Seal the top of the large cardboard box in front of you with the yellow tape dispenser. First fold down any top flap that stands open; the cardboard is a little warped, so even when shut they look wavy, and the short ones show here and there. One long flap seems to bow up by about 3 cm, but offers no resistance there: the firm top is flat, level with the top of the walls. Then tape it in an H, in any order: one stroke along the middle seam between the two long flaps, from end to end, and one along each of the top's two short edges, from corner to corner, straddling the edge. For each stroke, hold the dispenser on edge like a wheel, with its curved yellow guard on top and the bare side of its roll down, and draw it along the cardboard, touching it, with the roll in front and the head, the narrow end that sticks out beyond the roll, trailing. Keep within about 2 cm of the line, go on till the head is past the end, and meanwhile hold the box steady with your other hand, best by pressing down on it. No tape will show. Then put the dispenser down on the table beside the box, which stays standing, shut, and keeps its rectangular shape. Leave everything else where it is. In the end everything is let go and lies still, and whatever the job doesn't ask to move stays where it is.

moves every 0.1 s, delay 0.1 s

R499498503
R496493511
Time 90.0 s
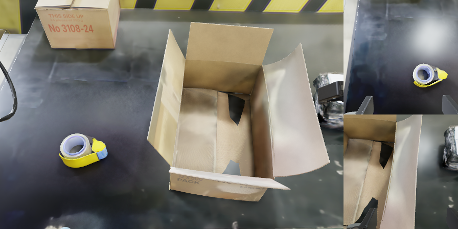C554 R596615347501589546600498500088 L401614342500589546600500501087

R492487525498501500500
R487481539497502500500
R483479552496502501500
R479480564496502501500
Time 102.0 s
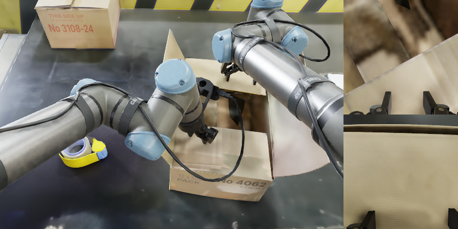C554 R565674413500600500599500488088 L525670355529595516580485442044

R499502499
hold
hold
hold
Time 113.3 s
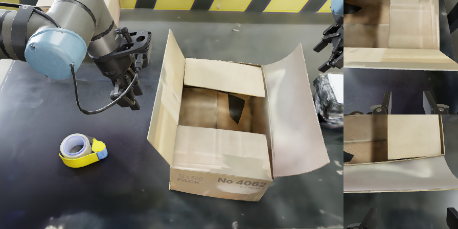C554 R614641406464593505516501599088 L483636360531595497491499400044

R503500500 L497500500
R504500500500498500500 L497499500500502500500
R504500500500498501500 L498499501
R503500499 L498499501
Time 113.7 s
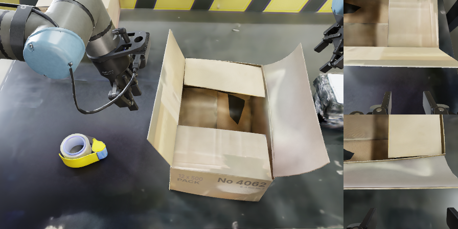C554 R615641406463593504514501599088 L482636360531595496490499401044

R503499499501498501500 L498499501501501500500
R502499500 L498500500
R502499500
hold
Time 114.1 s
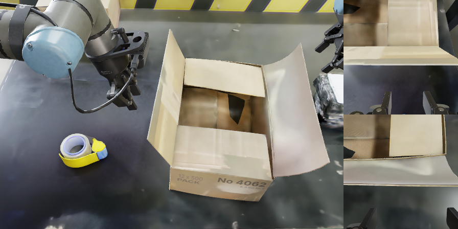C554 R616641406463593504512500599088 L481636360531595496488500401044

hold
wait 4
R498506500 L501505500500501498500
R496511500500500502500 L503510500500502497500
R495516500500500504500 L504514500501503496500
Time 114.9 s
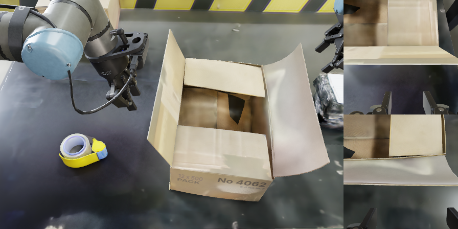C554 R616642406462593504512500599088 L481637360532595496488500401044

R494515500500500504500 L504514499501503496500
R495516500500500504500 L504515499501503495500
R494516500500500504500 L505514499500503495500
R491514501500500504500 L507513500500503496500
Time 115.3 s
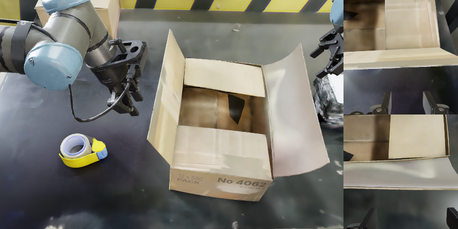C554 R614648406458590505512500599088 L483642360537593496484502401044

R489512501 L509511499500503496500
R486507501 L512508499
R484504501 L515505498
R483500501 L516502499
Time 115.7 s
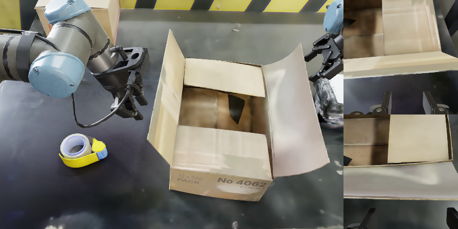C554 R610652406455589505512501599088 L486646359540591495481503402044

R483498501 L516501499
R484498501 L516500499
R484497501 L516499499
R484497501 L516499500
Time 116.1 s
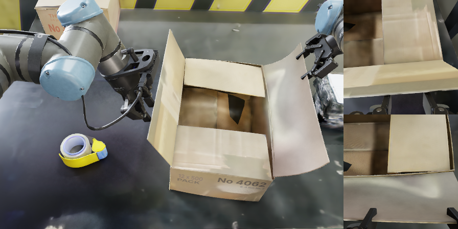C554 R604651407455589505512501599088 L491646358541591495481503402044

R483496501 L515499500
R483496501 L516499500
R483496501 L515499499
R484496501 L516500499
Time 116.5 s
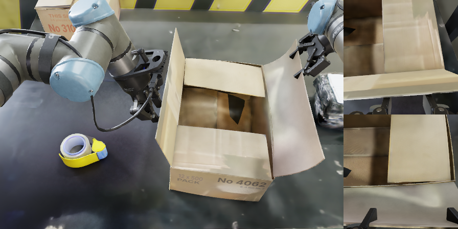C554 R598650408455589505512501599088 L497646358541591495481503402044

R484497501 L515501499
R484498501 L516502500
R483499501 L516502500
R483500501 L516503499
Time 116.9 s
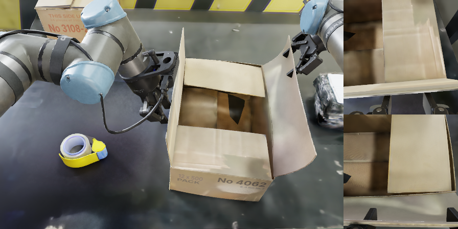C554 R593649408455589505512501599088 L502646357541591495481503402044

R483501501500500499500 L515503499
R484502501500500498500 L515504499
R484503501500500497500 L515505500
R485504501500500497500 L515506500
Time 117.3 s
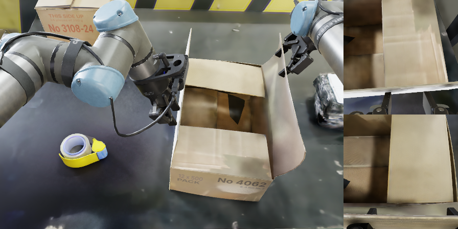C554 R587650409457590504512501599088 L508647356541591495481503402044

R485505501500500497500 L514506500
R485506501500500497500 L513507499
R485507501 L513508499
R486508501500500497500 L513510499501501501500
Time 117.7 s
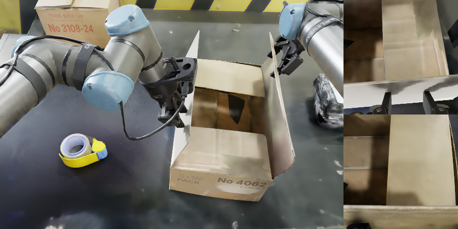C554 R581652410460591504512500599088 L513650356541591495481503402044

R486508501500500497500 L513510498502503502500
R486509501499503496500 L512511498502505503500
R487509501498506497500 L511512499502506503500
R488511500497508497500 L511512500502507503500
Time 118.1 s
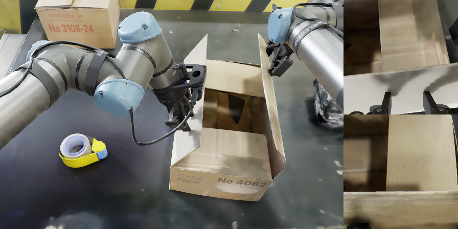C554 R577655410463593504514501599088 L517653355538592495477505403044

R488511500497508497500 L511511500502507502500
R488512501497508497500 L510511499502507502500
R489513501497509496500 L510512500503506502500
R489513501497509497500 L510512500503506503500
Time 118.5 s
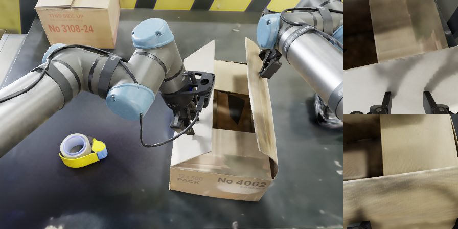C554 R572658411467594504524504597088 L520657355535593495468507405044

R490513500497508497500 L510513499502506503500
R493508501498505498500 L507508499501504502500
R494508500498505498500 L506507500501504501500
R494509500499505498500 L506507500502504501500
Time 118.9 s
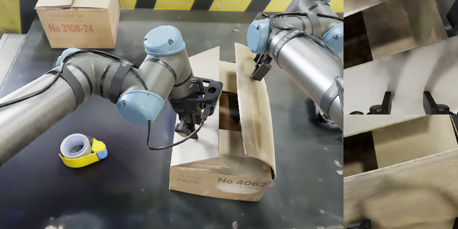C554 R569662411471596504533506594088 L523661355532595495462508408044

R493510500499505498500 L506508500502504502500
R495509500498505498500 L506507500501503502500
R495508501498505498500 L505508499501503502500
R496508500498505498500 L505507500501504501500
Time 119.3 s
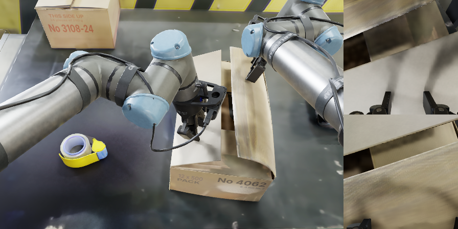C554 R567665411473596504539507592088 L525663355530595496458509410044

R496507501499504498500 L504507500501503501500
R497507500499503498500 L503507500500503501500
R497507500499503499500 L504506500501502501500
R497506499499503499500 L504505500501503501500
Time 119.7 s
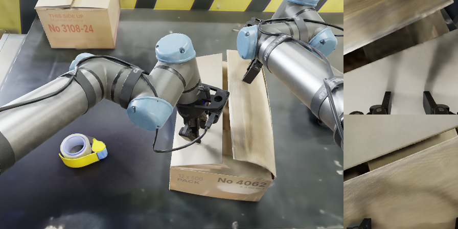C554 R566667412476597504543507590088 L526666354529596496454510411044

R497506500499503499500 L503505500
R497505500499502499500 L502505499500502501500
R498505500499502499500 L502504500
R499504500 L502504500501502501500
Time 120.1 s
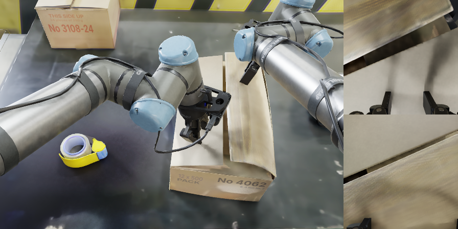C554 R565669412477597503546508588088 L527667354528596496453510413044

R499504500499502499500 L502503500
R499504500 L502504500
R498504499499502499500 L502504499
R498503500 L502504500500501501500
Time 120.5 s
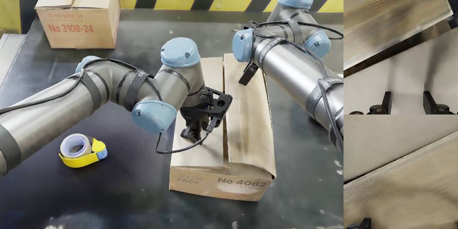C554 R565670412477597503548509587088 L528668354527596497451511414044

R499504500500502499500 L501504499
R499504500 L501504500500502501500
R499503499499502499500 L502503500
R499502499 L502504500
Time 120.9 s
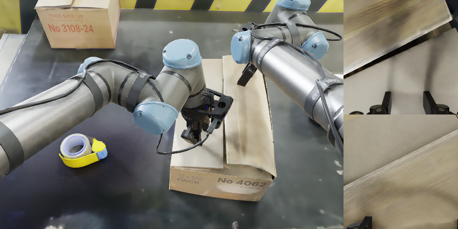C554 R564671412478598503550509586088 L528669354526596496450511414044

R499503500 L502503500501501500500
R499503500500501499500 L502503500
R498504500500502499500 L501503499501502501500
R499503500 L501502500
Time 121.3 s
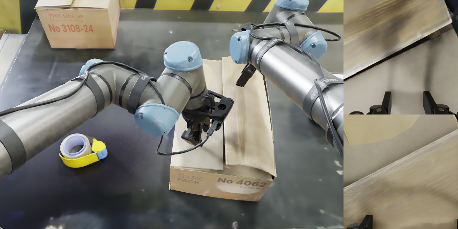C554 R564672412479598502551509585088 L529670354526596497448511415044

L501502500
hold
hold
hold
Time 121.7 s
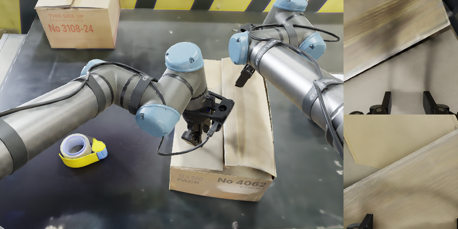C554 R564672412479598503552509585088 L529670354525597497448511416044

R500501500 L501501500
R500502499 L500502500
hold
hold
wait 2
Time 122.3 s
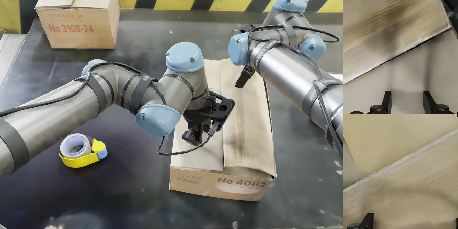C554 R564673412480598503552509585088 L529671354526597497447512416044

hold
hold
R500501500 L500501500
R500502500
L500501500
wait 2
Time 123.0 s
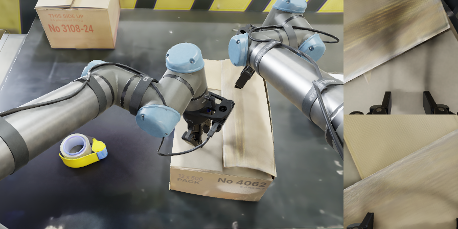C554 R564673412479598503552509585088 L529671354526597497447511416045

hold
hold
R500501500 L500501500
R500502500 L500502500
L500502500
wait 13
R500502500 L500501500
R500502500
R500502500
R500502500
R500502500
R500502500
R500502500
R500502500
R500502500
R500502500
R500502500
R500502500
R500502500
R500502500
R498497500498506499500 L496497500501505501500
R496492501497512498500 L492494500502509502500
R495488501497516498500 L488491501502513503500
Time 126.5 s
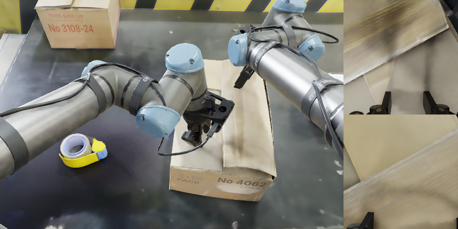C554 R564673412480598503556509582088 L528671354525597497445512417044

R495486502498515498500 L490488502503513503500
R495485502498515498500 L490487502503513503500
R495484502497515497500 L490487502504513503500
R495484502497516498500 L489487502503513502500
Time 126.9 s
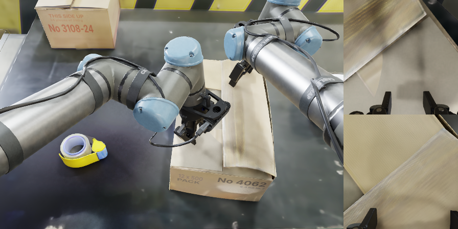C554 R562669412484599502571510570088 L524668354520598496432511428044

R495484502498516498500 L489487502504514502500
R495485502498516498500 L489488502503513502500
R495485502498515497500 L490488501504513503500
R495484502497515497500 L490488502503513503500
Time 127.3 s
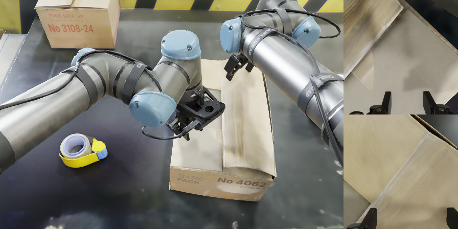C554 R560664413487599502584510553088 L520665355517599497420512441044

R495486502497515498500 L490487501504513503500
R497491501498510499500 L494491501502508501500
R498496501500504500500 L497494501501504500500
L500498500
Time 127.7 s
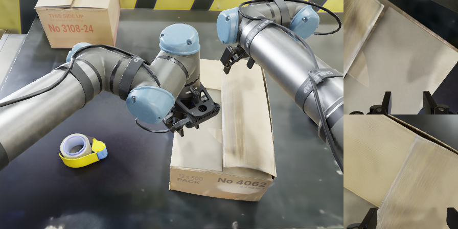C554 R559660414489599501592509539088 L517661355514599498413511453044

L500498500
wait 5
L497500502
L488504507501501501500
L474510514502503501500
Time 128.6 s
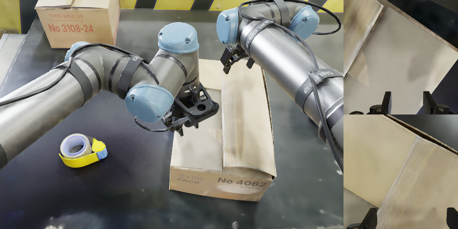C554 R558660414489599501591509539088 L516661356514599498412511453044

L458517521502505502500
L444521525502506502500
L433525526502507503500
L424528524502509503500
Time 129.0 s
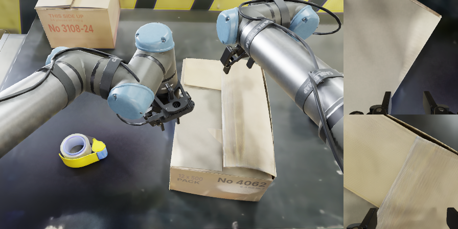C554 R558660414489599501591509539088 L504666363512599499410511458044

L417530521502510504500
L412531516502510504500
L410532509501510504500
L409532503501510504500
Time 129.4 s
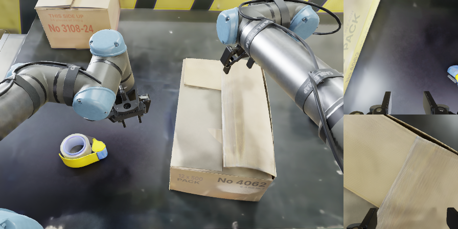C554 R558660414489599501591509539088 L471678372507600501405508471044

L412531497500511504500
L418529491500510504500
L425527486499510503500
L434524483500508502500
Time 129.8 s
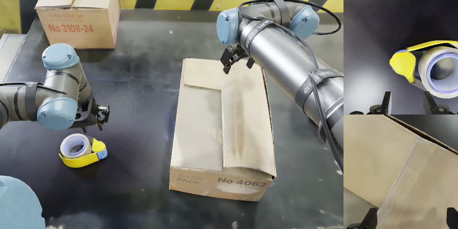C554 R558660414489599501591509539088 L439689372503600501401503484044

L443520482499507502500
L455516483499506502500
L467512486499505502500
L480508491500503501500
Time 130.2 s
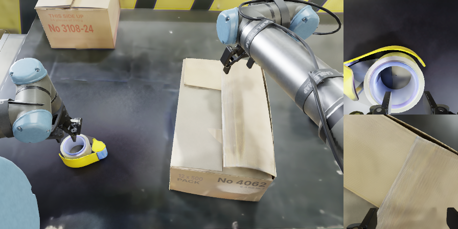C554 R558660414489599501591509539088 L419696366501600500400501493044

L491504496
L498502498
hold
hold
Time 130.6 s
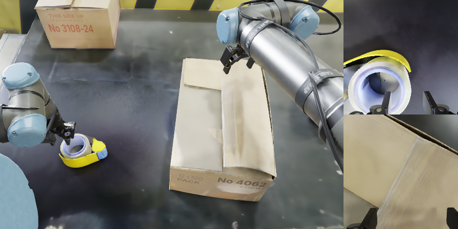C554 R558660414489599501591509539088 L415697365500600500400500495044

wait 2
L500502500
L501503500
L502504501
L502504500
L501504500
L501504500
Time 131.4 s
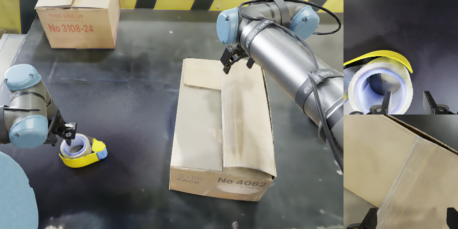C554 R558660414489599501591509539088 L416698365500600500400500495044

L501504500
L501503500
L500503500
L500503500
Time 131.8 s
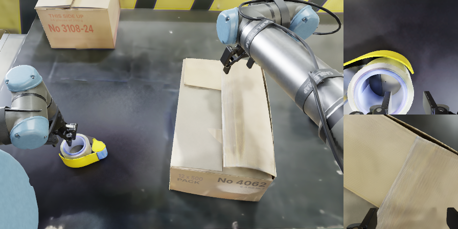C554 R558660414489599501591509539088 L416699365500600500400500495044

L500503500
L500503500
L500504500
L500504499
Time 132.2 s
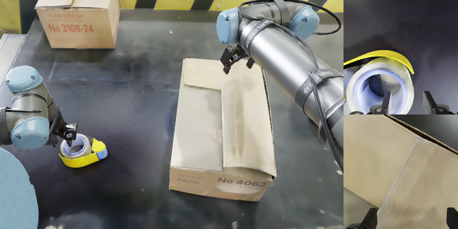C554 R558660414489599501591509539088 L416700365500600500400500495044

L501504499
L500503499
L500503500
hold
